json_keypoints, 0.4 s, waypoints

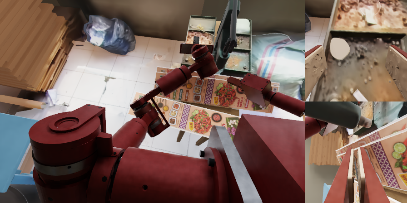R 391 26 807, 60 67 -44, -1 -54 -84, 2. L 621 177 723, 70 0 -72, 1 -100 0, 58. Camera 27 244 1387, 37 14 -92, 16 -98 -8
{"right": {"points": [319.3, -53.9, 859.7, 391.5, 32.2, 816.1, 391.3, 20.1, 797.5]}, "left": {"points": [537.1, 177.0, 808.7, 621.2, 138.5, 722.9, 620.7, 216.4, 722.8]}}

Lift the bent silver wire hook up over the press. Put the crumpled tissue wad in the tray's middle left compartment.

{"right": {"points": [325.5, -57.2, 860.3, 397.8, 27.9, 815.1, 397.4, 16.9, 798.3]}, "left": {"points": [544.2, 182.8, 799.5, 636.2, 159.7, 721.7, 635.0, 210.1, 721.6]}}
